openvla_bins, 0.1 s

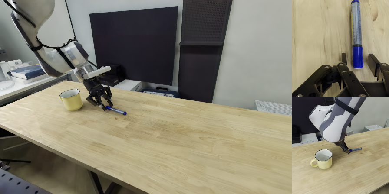R -195 49 725, 53 84 11, -53 43 -73, 42. Camera 393, -6 -88 -48

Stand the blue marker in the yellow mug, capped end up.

128 128 128 129 128 128 5
